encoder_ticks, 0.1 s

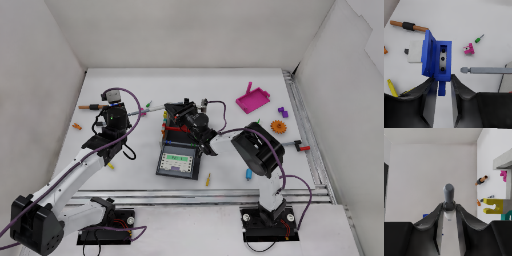R joints 41 114 56 59 8 87, 406 74 183, 83 56 1, 4 -4 -100, 16. L joints -24 63 46 -9 -37 -15, 342 259 214, 90 26 -36, 27 -96 -2, 20. Camera -170 -14 946, 53 -1 -85, -1 -100 0
2518,3349,2682,2723,2140,3037,16,1769,2769,2576,1943,1626,1877,20

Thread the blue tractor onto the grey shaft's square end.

2517,3341,2668,2801,2145,3039,0,1769,2769,2576,1943,1626,1877,0
